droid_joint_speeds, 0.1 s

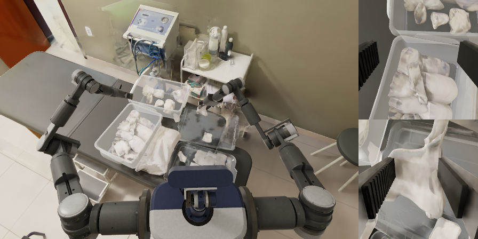R joints -29 85 55 -62 38 88 33, 693 -111 178, 35 25 -90, 1 -97 -26, 44. L joints -155 -57 135 -92 129 -88 155, 662 344 352, 55 -15 -82, -28 -96 -1, 73. Camera -134 47 1276, 56 0 -83, -3 -100 -2

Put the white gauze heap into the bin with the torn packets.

[0.00, 0.05, 0.08, -0.01, 0.15, -0.38, -0.39, 0.45, 0.00, 0.00, 0.00, 0.00, 0.00, 0.00, 0.00, 0.00]
